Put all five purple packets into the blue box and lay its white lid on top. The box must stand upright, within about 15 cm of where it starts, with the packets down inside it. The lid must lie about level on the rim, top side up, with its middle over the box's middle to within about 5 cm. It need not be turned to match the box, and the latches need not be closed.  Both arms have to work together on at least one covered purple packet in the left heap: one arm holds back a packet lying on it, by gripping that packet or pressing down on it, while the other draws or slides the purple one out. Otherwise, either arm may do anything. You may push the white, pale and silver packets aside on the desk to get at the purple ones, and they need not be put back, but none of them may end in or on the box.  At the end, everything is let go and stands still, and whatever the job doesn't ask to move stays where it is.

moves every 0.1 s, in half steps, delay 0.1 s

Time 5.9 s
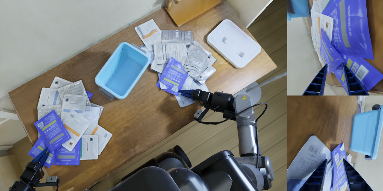C577 R543745309418549530454413518035e590685227 L386744241527552581483585451035e417683147

R500506500 L502508501
R500508500 L503508499
R498508499 L503508499
R498506499e507494505 L502508501
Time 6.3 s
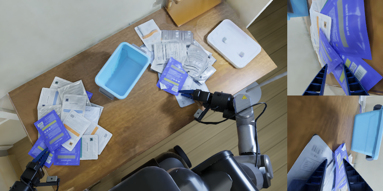C577 R543747309418549530454413517034e590685229 L386746241527552581483585451035e417683148

R499508497e509494504 L504508501
R500500500 L500500500
R500500500 L500500500
hold
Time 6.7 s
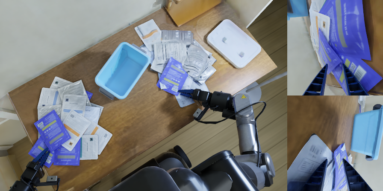C577 R542747310418549530454413517034e590684229 L386746241527552581483586451034e417684148

hold
R501502496
R502504494
R503506493
R502508494
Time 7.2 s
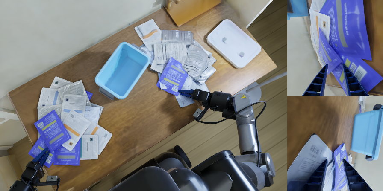C577 R542747310418549530454413517034e590684229 L386746241528552581483586451034e417684148

R500500500
hold
hold
hold
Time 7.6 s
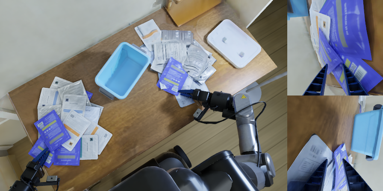C577 R543747310418549530454413517033e590684229 L386746241528552581483586451034e417684148

hold
R501502496 L503500499
R500502494502502501500 L505498498
R489500500 L510498513
R477500504 L511498528
R469500507 L514496540
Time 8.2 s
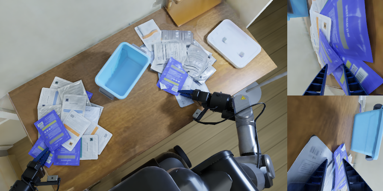C577 R541747310419549531454413517033e590685228 L387746243528552581483585451034e417684149

R466500510 L515496543
R478500506500498500473 L511496528502502501472
R490498503500498500473 L504496512502502501473
R497496501500500500479 L499496504502500501479
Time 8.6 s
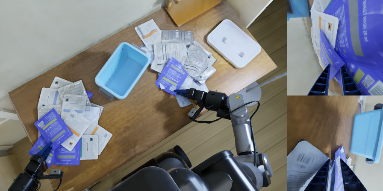C577 R537747311418549530454413517006e589685229 L389746248528552580482585451008e417685151

R499496502500500500494 L499496502500500500492
R499496502 L499494504500500500493
R499496502 L499492504502500501494
R495460502 L500458506502500501494
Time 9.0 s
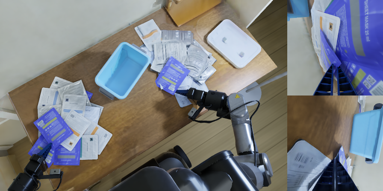C577 R537747311418549530454413517002e589685228 L389745248528552580483585451007e417684150

R492428503 L503426510
R492412503 L499414508
R495416502 L500418504
R495408502 L498408506
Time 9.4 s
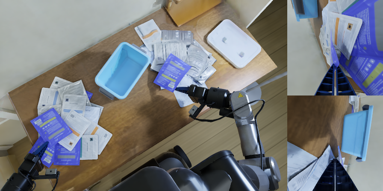C577 R535733312418549530454413518001e594681226 L390732250529551581483586451003e415681146

R495400502 L500400506
R496438500 L499438504
R500480500 L500480500
hold
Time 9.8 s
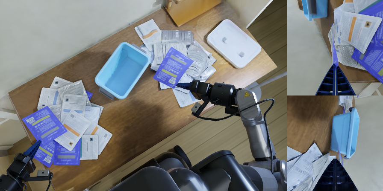C577 R534718312418549530454413517001e599676225 L390717251528551581482586452001e412676142

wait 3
R465462508484504498500
R429424515469506496500
R409400518470500495500
R412404517468500494500
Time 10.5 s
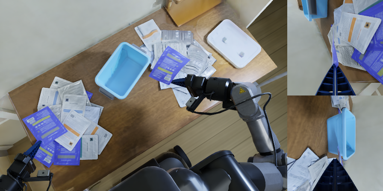C577 R526709314420555525454418534001e602671233 L390717251528552581482586451001e412676142

R410406516468502494500
R412410517468502494500
R416420512467500496500
R419430513465502495500
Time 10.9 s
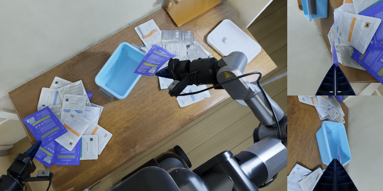C577 R506689317423564509453435559000e601658260 L390717251528552581482586451001e412676142

R413446509475502486500
R405452506487498480500
R395484489501490470500
R389514482514484460500
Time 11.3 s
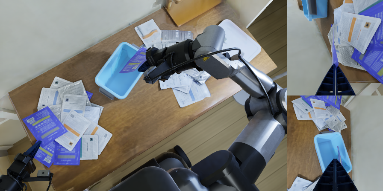C577 R491683317432573501447450568000e589649279 L390717251528552581482586452001e412676142

R393542471514480460500
R402554470515482463500e366484557
R439574480508490480500e425494526
R472580495504494495500
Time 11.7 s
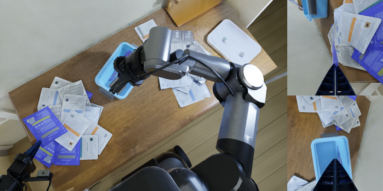C577 R472693312453588502428461558000e566646292 L390717251528552581482586452001e412676142

R499598504
R501604503
R505592504
R504576506
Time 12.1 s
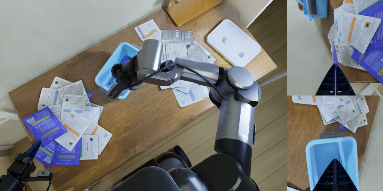C577 R470714313454589502427461556000e564653291 L390717251528552581482586452001e412676142

R503564510
R503562510
R502538505
R502514501
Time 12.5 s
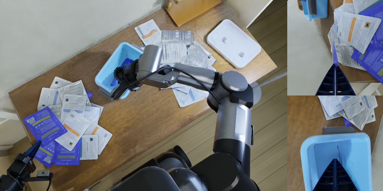C577 R470725315455589502427462557000e563657289 L390717251528552581482586452001e412676142

hold
hold
R498500499500500500522
R498500499500500500522
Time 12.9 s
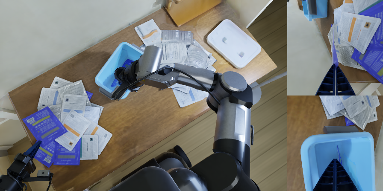C577 R470725315455589502427462557006e564657289 L390717251528552581482586452001e412676142

R509470499500500500515
R518442498
R518428503 L531474531497512507500
R519432501 L561446563496522516500
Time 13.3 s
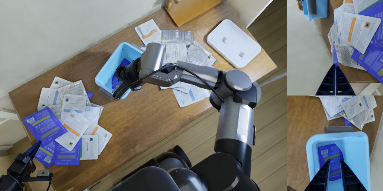C577 R473718315455589501427462557021e566654289 L391716252529553580481585451001e411676143

R536438484497510503495 L579426583498530521500
R554444467491520507495 L578430580498530521500
R583476447485530511488 L580432581498530521500
R603502435480540513491 L582434582497530523500
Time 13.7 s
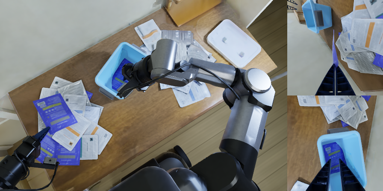C577 R481705311451587502436462566015e577646287 L405704267535559572462580453001e403672154

R616532430475546514488 L584440582497530523500
R617544432473548515493 L586446581498530521500
R618560435471552514500 L583458574502536533500
R619572439468556515500e540390443 L575468566506540545500
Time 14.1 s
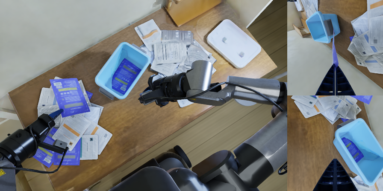C577 R500709300439579507468467589000e600632273 L422693282539567563440570462001e397666175

R621580434464558516500e547458426 L572476563508540550500
R629586430461568523500e558498402 L573480561507542552500
R604566444468554515500e546504421 L574486557507544554500e509438598
R577544464481534505500e527496448 L574488557508544555500e516432595
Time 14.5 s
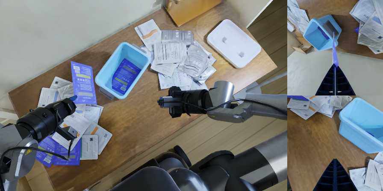C577 R516719291434573514501482598000e608623262 L436689295529577556411543487001e398659195

R532518485494510500500 L572494557510542558500
L577496556508542557500
L579496557508544555500
L576494558508542555500e561432584
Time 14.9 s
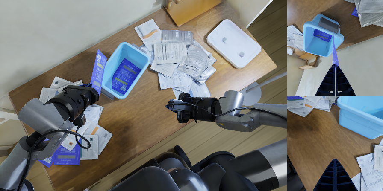C577 R523723288434573516511488599000e610622257 L450688306513583555402504518001e405648214

L570504551508540557500e563432574
L562508550509542559500
L544542535504526534500
L528566522501508509500
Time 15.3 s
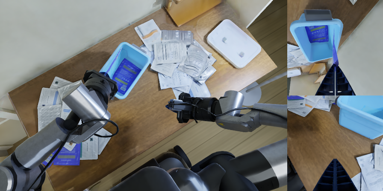C577 R523723288434573516511488599000e610622257 L464691317497581558417465544001e417640228

L507592509e516532504
L507602505e514538501
L500592504
L504578506
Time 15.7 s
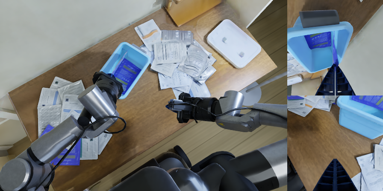C577 R523723288434573516511488599000e610622257 L465707319497581558417465544001e421645229

L505566509
L505562509
L505536504
L503512499
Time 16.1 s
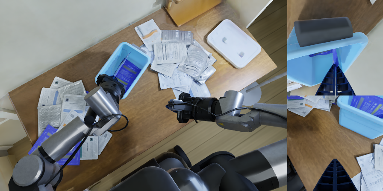C577 R523723288434573516511488599000e610622257 L465720321497582558417465544001e425651230

hold
hold
L502500501499502502522
L502500501499502502522
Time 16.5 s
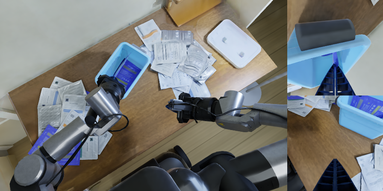C577 R523723288434573516511488599000e610622257 L465720321497582558417465544004e425652229

L503472488500500500515
L503446475
L501432477
L501436477
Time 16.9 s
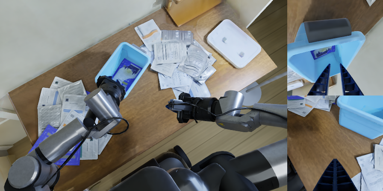C577 R523723288434573516511488599000e610622257 L466714318497582557418465545021e422649229

L483442461496490488500
L465448447493480474500
L442474430488470459505
L436500417484462448505e412506413
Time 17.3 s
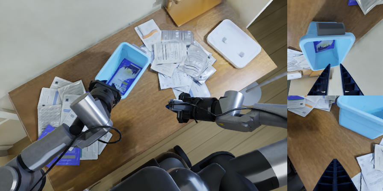C577 R523723288434573516511488599000e610624258 L461702306505584553408483535023e410645220

R452494479487496499500 L428510411483458446505e414512397
R405488458475492499500 L428508409485460447500
R368472454475488503500 L425514406483460446505
R363470454475488503500 L423520405483458446500
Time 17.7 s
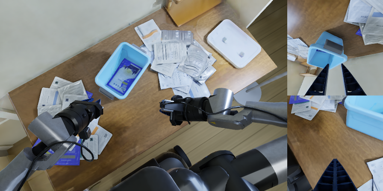C577 R514724282436577505509501600000e608632260 L449704290522585547403520509029e396647201

R360468451474488505500 L422526404483458446505
R363470454474486505500 L421532400482460448500
R372480460473488504500 L422536404490468460500
R375486463473490504500e385600545 L423538412498476471500e504500377
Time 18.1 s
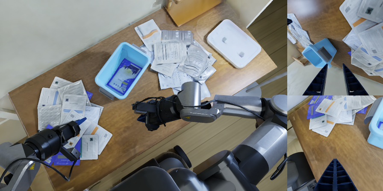C577 R489720272437576484502522597000e595656269 L434708271541578547419555480034e389647173

R378496467482490502500e379586534 L425542408499480476500e514502387
R377502469490490503500 L425546408500478474500
R374512472507490503500 L421552406498478473500
R371522477523492501500 L420556404498478473500
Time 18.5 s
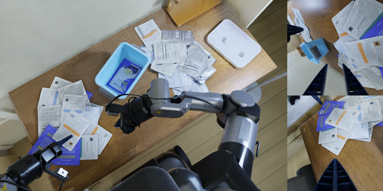C577 R464721266437573473497532595000e572672276 L420716253549569554434569471034e391648152

R373530478527490502500 L420556404500478474500
R377536484527490502500 L424556403500478474500
R382544488528492500500e379530469 L425556406500478474500e540558469
R382544488528492500500e382522462 L426554409500478472500e536566491
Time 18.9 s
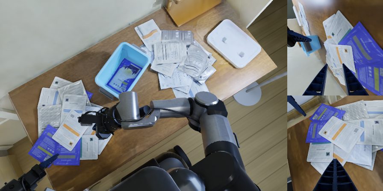C577 R439728264438577485492513599000e547679276 L404727234553559561452580463034e398654141

R406552487519494501500 L446558436502482479500
R431554490513496501500 L465560464501488487500
R464564494507498498500 L491562496500496494500
R479566494 L506566513
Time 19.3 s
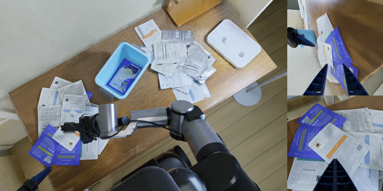C577 R422739263438578493489500599000e531682269 L394739222553553566467585459034e403665142

R494544498 L510538513
R500516496 L505510504
R497498497
hold
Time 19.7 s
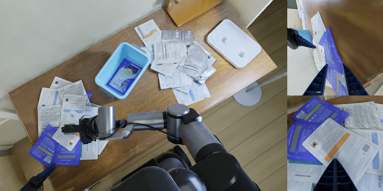C577 R420746262438578494489500599000e528683266 L395746223553552566467585459034e404670147

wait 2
R500500500 L502502501
R503504499 L504504501
R504506500 L504504501
R504508500 L504506501
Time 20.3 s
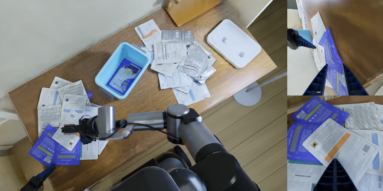C577 R420746262438578494489499599000e528683266 L395746223554552566467585459034e404670148

R504508501e500492511 L502508501
R502508501e499490513 L502510501
R503508503 L502508501
R503510503 L502508501
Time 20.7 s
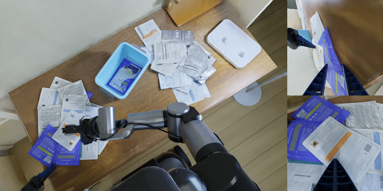C577 R421747262438578493488499599000e528682268 L395747223553552567467585459034e404671148

R500500500 L500500500
R500500500 L500500500
hold
hold
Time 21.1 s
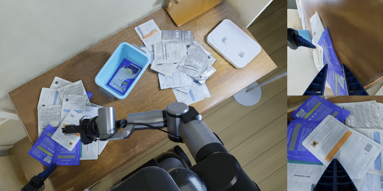C577 R420748262438578494489499599000e528682268 L395747223553552567467585460034e404671149

hold
L503504499
L503508499
L503510499
L500500500
L500500500
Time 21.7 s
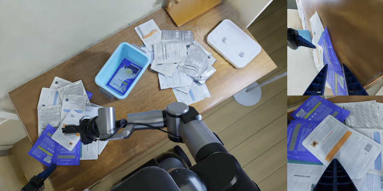C577 R420748262438578494489499599000e528682268 L395747224554552567467586460033e404672149

hold
hold
R501502503 L499500497
R501502503 L500500496
R503504503
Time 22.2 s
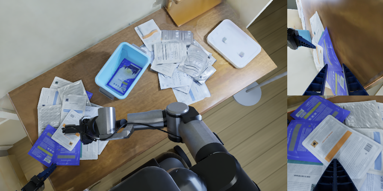C577 R420748262438578493489499599000e528682268 L396747223554552566467585460034e404671149

R503504503
R503504503 L510498513
R503504503 L519498527
R503504503e503490514 L526498532
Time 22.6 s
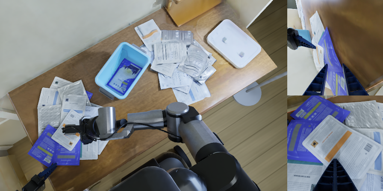C577 R420748262438578493489499599000e528682268 L397747226553552566467585459034e404671148

R503504503e503490514 L529498531
R504504501 L520496519503500499472
R504504501 L510496508503500499472
R505488504 L507496505503500499477
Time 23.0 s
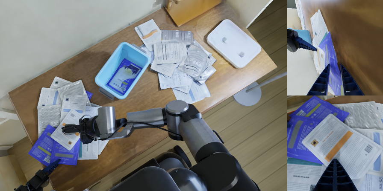C577 R420747263437578494489499599000e528681270 L400748229553553566467585459011e405671147

R505472509 L506494507503500499490
R500476532 L503496503503500499491
R491484555 L501500503501500498491
R495500562 L502500501500500500491
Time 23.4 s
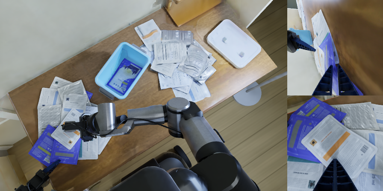C577 R421745267439579493488500599000e528679272 L401747230553552567467586460010e405672147

R494504554
R496502526
R496496509
R494494498
